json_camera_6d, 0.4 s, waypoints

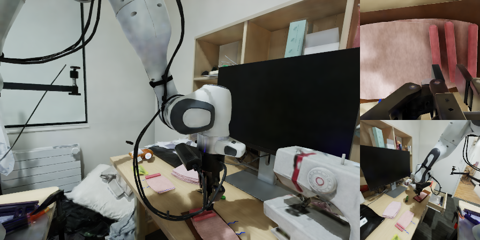R 83 250 523, -5 99 16, -27 -16 95, 19. Camera 374, 3 -99 -15
{"arm": {"position": [0.083, 0.250, 0.523], "rotation": [-0.963, -0.003, -0.271, -0.266, -0.164, 0.950], "gripper": 0.019}}

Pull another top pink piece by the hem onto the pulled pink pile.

{"arm": {"position": [0.079, 0.274, 0.512], "rotation": [-0.924, 0.019, -0.383, -0.381, -0.149, 0.912], "gripper": 0.018}}
